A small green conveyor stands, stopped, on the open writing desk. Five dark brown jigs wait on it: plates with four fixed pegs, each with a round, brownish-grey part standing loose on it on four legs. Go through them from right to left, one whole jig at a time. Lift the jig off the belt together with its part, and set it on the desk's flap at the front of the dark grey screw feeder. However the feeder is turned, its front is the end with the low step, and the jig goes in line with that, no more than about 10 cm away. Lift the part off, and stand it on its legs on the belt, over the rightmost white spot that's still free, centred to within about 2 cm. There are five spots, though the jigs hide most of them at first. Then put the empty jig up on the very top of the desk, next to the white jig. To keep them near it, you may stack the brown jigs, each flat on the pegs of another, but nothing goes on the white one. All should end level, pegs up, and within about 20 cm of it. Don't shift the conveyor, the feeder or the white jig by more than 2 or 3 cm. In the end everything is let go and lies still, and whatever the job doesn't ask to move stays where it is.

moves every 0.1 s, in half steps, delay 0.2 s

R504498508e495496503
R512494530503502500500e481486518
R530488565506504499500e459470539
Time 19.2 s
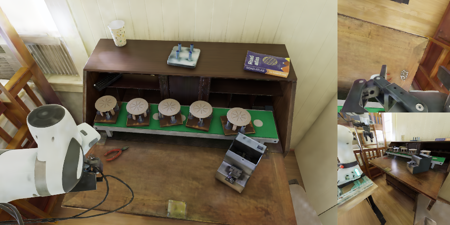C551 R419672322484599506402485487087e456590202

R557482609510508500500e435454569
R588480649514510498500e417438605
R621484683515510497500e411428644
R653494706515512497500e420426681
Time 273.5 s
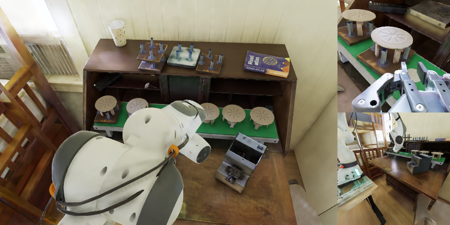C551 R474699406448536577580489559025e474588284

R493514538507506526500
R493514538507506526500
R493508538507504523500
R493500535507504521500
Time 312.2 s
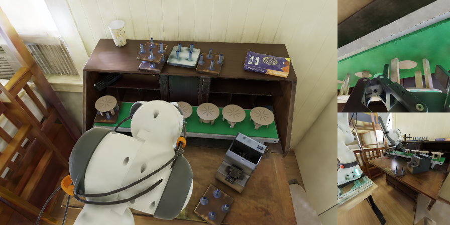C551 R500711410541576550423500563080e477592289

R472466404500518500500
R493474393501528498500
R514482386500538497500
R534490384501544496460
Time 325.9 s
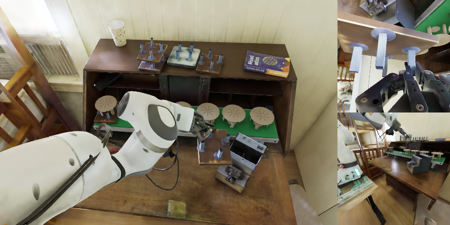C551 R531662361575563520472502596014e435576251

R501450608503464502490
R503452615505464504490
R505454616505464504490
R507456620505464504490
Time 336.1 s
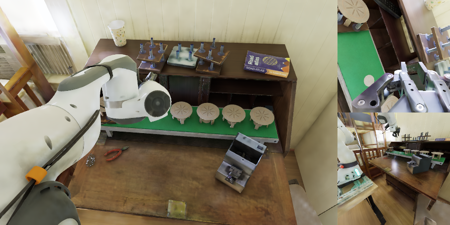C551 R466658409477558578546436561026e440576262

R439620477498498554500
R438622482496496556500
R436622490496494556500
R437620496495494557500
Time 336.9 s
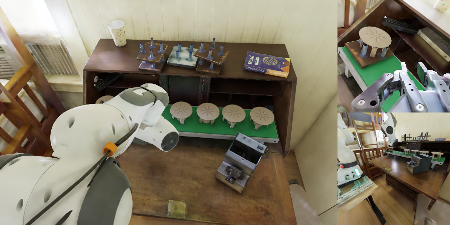C551 R451683408451539578573468561026e456579274

R446570526494494536500
R445566525494494533500
R445562521494494531500
R448554517493494528500
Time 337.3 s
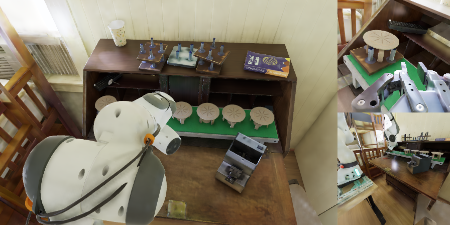C551 R446692412443531576575482563026e467586284

R453544514493494522500
R458536508492494519500
R462530503492494517500
R463528499492494514500
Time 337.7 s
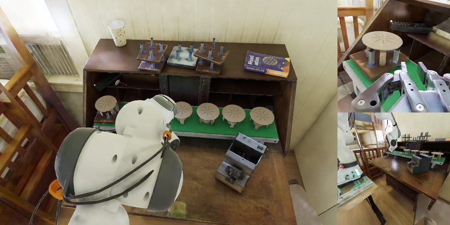C551 R442698416440527575576490564026e474592291

R463528496492494514500
R462528493492494514500
R462530493490494513500
R467528490491494511500
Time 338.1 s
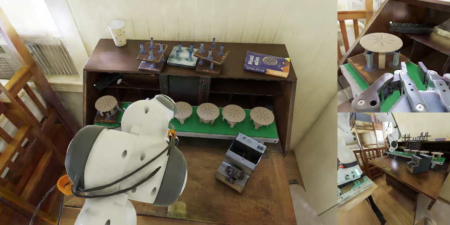C551 R440699419439525575576493564026e476594294

R470524486491494511500
R475522483491494508500
R475520480491494508500
R476520479492494507500
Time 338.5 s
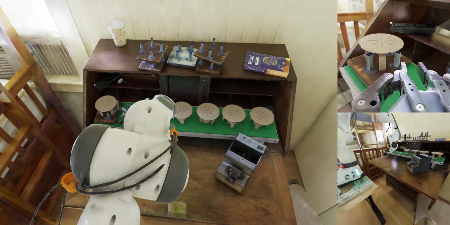C551 R438700421438524575576495565026e477596295

R476520479492494507500
R478518480493496505500
R482512484495496503500
R488506486
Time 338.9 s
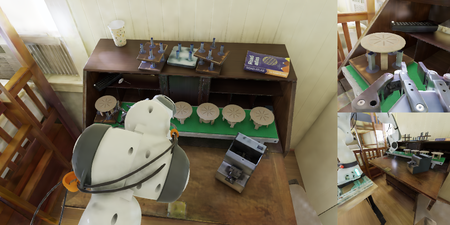C551 R437702420437524574575498566026e477597296

R495500491
R498496493
R500494497
R501494496
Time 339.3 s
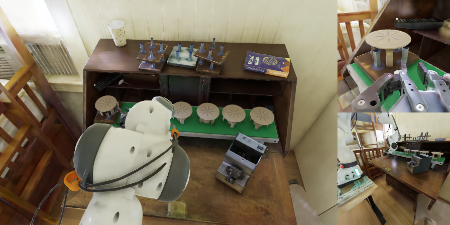C551 R435704419435525572575500567026e477597296

R502494497
R504494498
R504494498
R504494498
R502496497
R501496496
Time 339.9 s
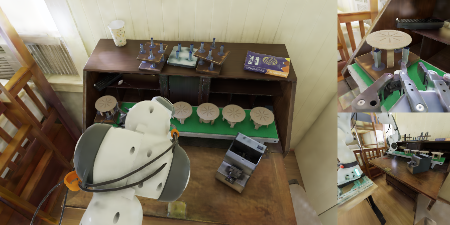C551 R435703419435525572574500567026e477597296

R500498497
hold
hold
hold
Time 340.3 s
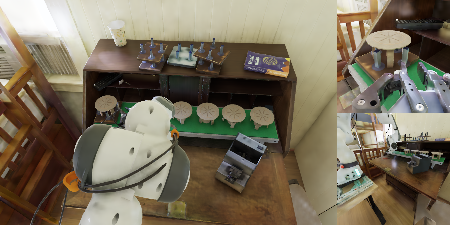C551 R435703418435525572575500567026e477597296

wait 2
R490510515
R479522529
R468526541
R463530550
R470530550
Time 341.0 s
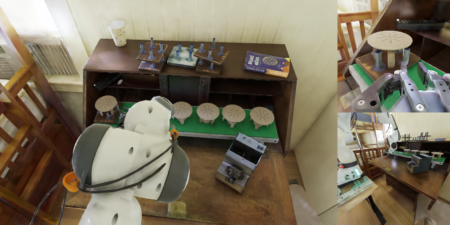C551 R434703418435525572574500567026e477597296

R477532551
R484532549
R490530545
R491528544
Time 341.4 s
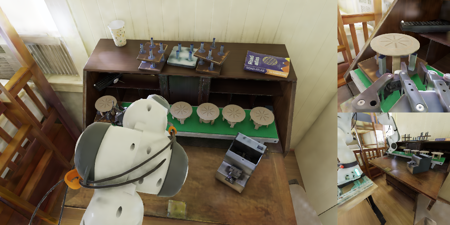C551 R429704421433524570572501569026e477599299

R491528544
R490528541
R490528541
R490530541
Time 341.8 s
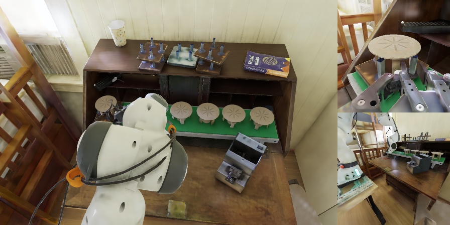C551 R427704423433523570573501569026e476601301

R493528538
R497528533
R498528532
R498528529
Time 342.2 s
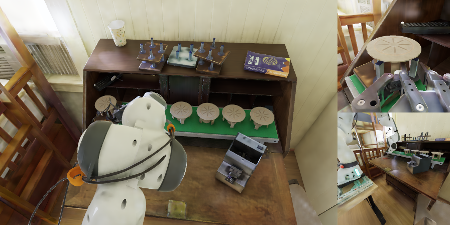C551 R426704425433523570573501569026e476602302

R499528527
R500528526
R498524522
R500518516
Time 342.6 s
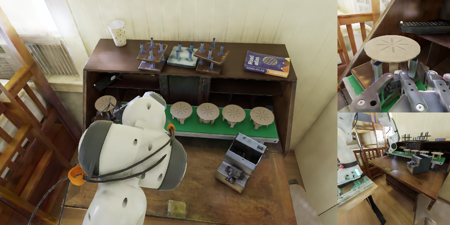C551 R425705427434524571573501568026e476602303

R503510510
R505502504
R504496501
R504494498
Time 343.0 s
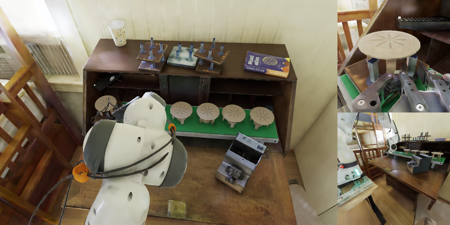C551 R425708429435525572574500567026e477605305

R502496497
R502496494
R501496493
R501496493
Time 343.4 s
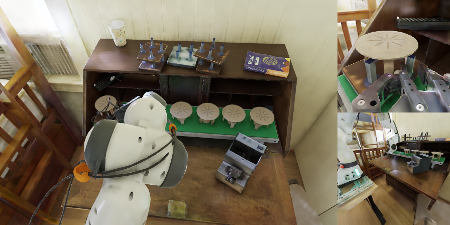C551 R425708430435524572575500567026e477606305

R501496493
R501496493
R501496493
R501496493500510500495
R499496492499524502495
R495498491500534500492
R493500489500540497500
R490498490500540497479
R493498489500540497483
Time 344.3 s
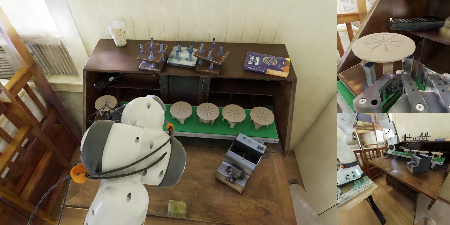C551 R426708430445523580583501556018e476604305

R495496491500526497485
R495494491500514497486
R493482492501504498486
R493470492
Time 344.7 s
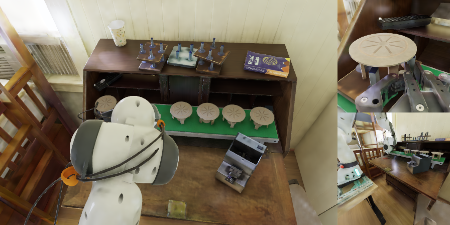C551 R425708429462525589592501539014e472602304

R493454492
R495436491
R495436493
R494438498
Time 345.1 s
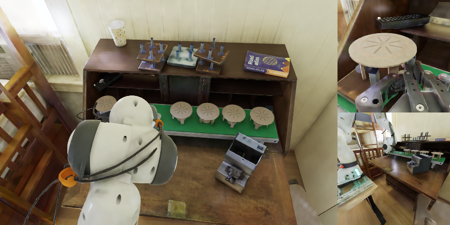C551 R426708429463526589592500538013e471601303

R495442503506500505490
R494444508507502508490
R493444512507502508490
R494448513507502508490
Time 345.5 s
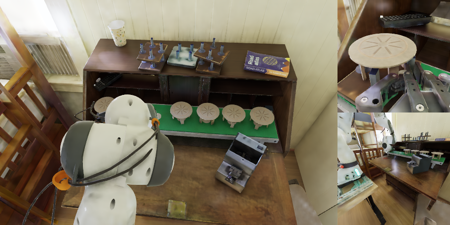C551 R426707427463528588592498539013e470598301

R497458510505500507490
R499474507503500505490
R500490503
hold
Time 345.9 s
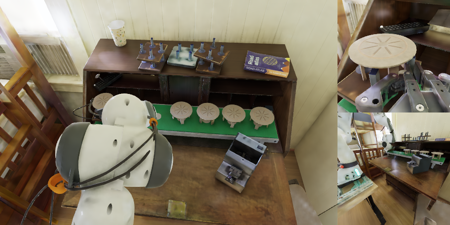C551 R425701428463526589592499538013e469596300

R500506500
R499506502
R499502504
R498502506
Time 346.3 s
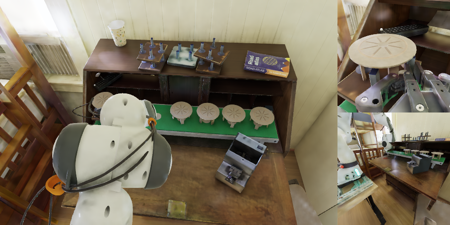C551 R425700427463526589592500538013e469595299

R498502506
R499504504
R499504504
R499506504
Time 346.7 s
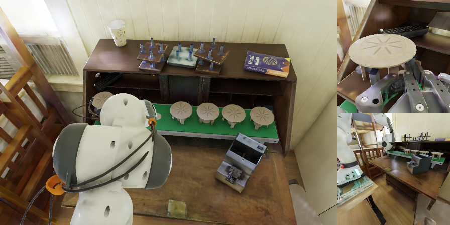C551 R425699428463525589592500539013e469595299

R499506504
R502504504
R502502504
R503500505
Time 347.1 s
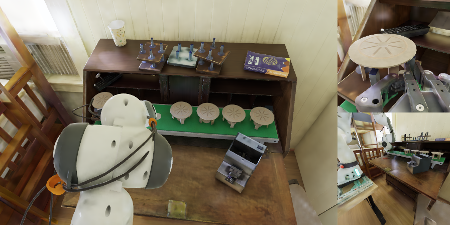C551 R425700427462525589592500539013e469596299

R501498506
R501498506
R499498504
hold
hold
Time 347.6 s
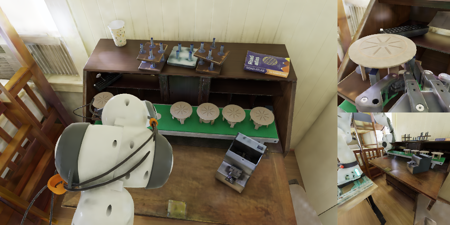C551 R425700428462524589592501539013e469596299

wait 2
R517496475
R536490455500502500490
R552486434
R566484414
R568480401502504501490
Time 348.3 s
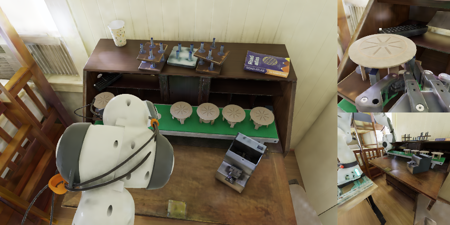C551 R427700427463524589592500539013e470596298

R566478394
R563478392
R560480392501504498490
R560480395
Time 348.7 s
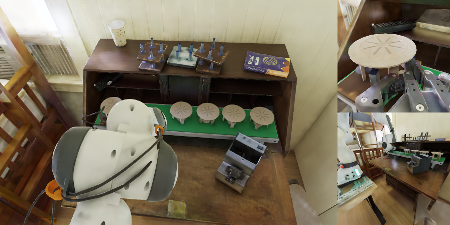C551 R437701418464524590593501537013e471592292

R562480396502506501490
R564482397
R567482400502506501490
R568484401503506500490
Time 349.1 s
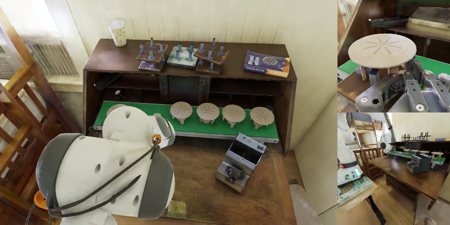C551 R447701406466524591594501535013e469587285

R570486402503508500490
R567486405502508501490
R569486407502508501490
R569486407503508502490
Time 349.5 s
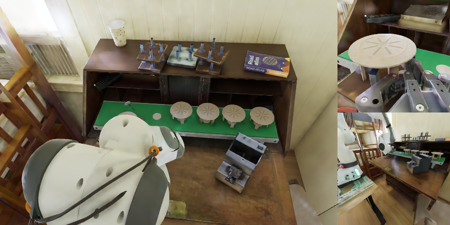C551 R457702395468524592595501532013e468583279

R551482426504506501490
R552484429504508501490
R553486427503508502490
R559488422503508502490
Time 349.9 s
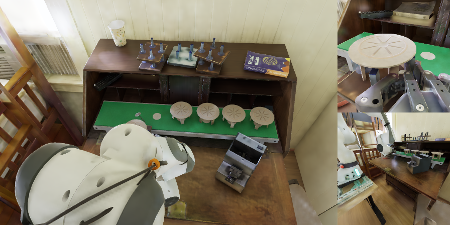C551 R467704385472524593596501529014e467581275

R567488415503510502490
R571490414503510502490
R571490414503512502490
R568490414503512502490
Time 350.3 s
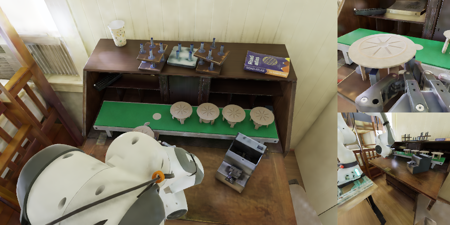C551 R475705376474524594596501526014e467581272

R567490415506512502490
R566492417506512502490
R566492417506512502490
R565496419506512502490
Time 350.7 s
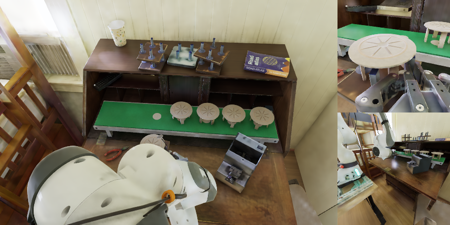C551 R486707366479525595598501521014e470580269

R565498421506514502490
R564502423506514502490
R562504424506514502490
R563508427508514503490
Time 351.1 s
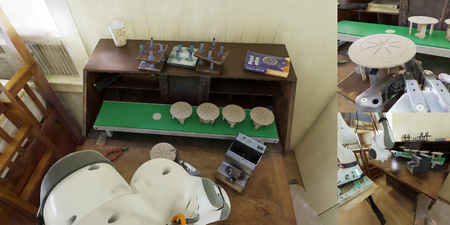C551 R498708355484525596599501516014e473581265

R564510429509514502490
R566510430509516502490
R569512432508516499490
R572514435508516499490
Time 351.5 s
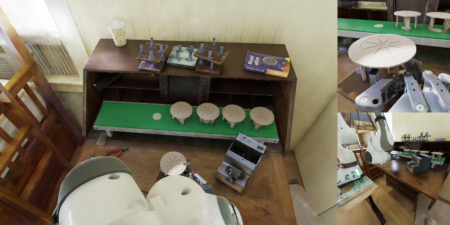C551 R508711345490525596600502510014e478582262

R571514436508516499490
R571516436508516499490
R571518436508516499490
R570520438508516499490
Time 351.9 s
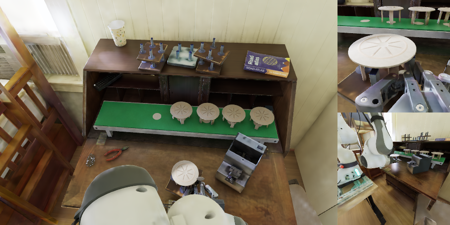C551 R519714336498525597600502502014e484584258

R570520438508518499490
R568522439508518499490
R568524439508518499490
R567526438510520497490
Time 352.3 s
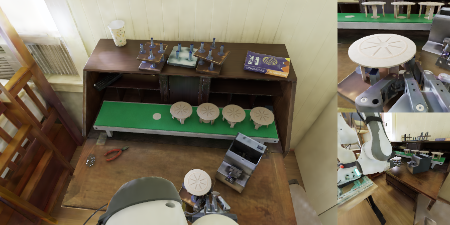C551 R530718327506525597600503494014e490587255

R564526441508520496490
R545518456508516496490
R537522463507516498490
R531520471507516498490
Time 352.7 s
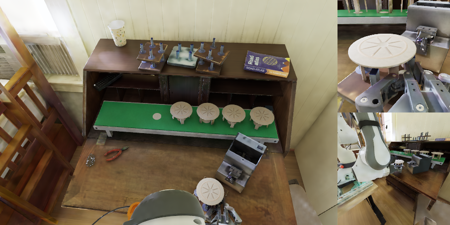C551 R541723318514525596599503485014e497591251

R528520474507518498490
R524516476508518496490
R515516481508514496490
R506516487508510496490
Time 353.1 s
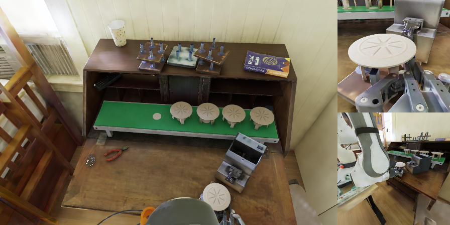C551 R546727315519525595598503479014e501595250

R500516490505508497490
R499514492505508497490
R496506492505506497490
R496504492505506497490
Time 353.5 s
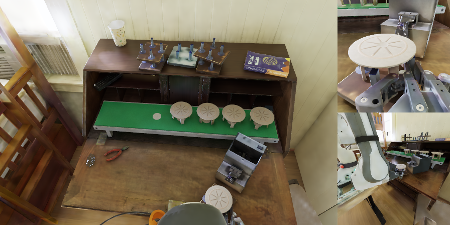C551 R548731314522524595597503477014e504598249

R496504492505506497490
R496504492505506497490
R495504491505506497490
R495502491505506497490
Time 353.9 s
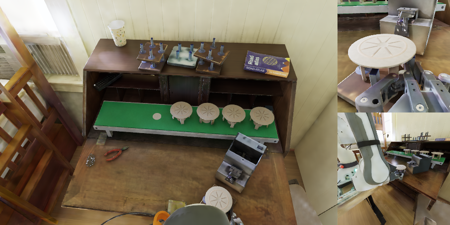C551 R548733314522524595597503477014e506600249

R493502489504506495490
R492502491504506495490
R492502491502506497490
R492502491502506497490
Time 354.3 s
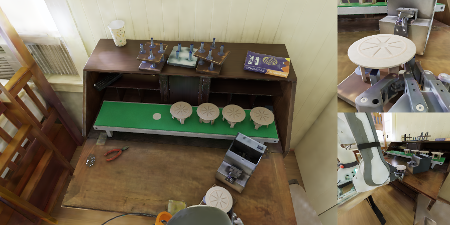C551 R548733314522523595597503476013e507601249

R492500491502506497490
R492500491
R493500492
R493498492
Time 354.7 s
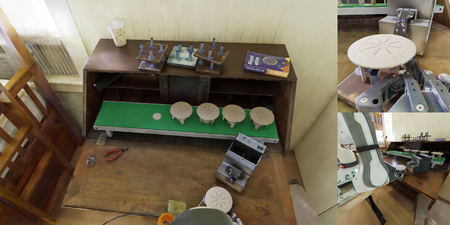C551 R548733314524521595597503475013e508602248

R492498497
R493498499
R494498501
R496498502
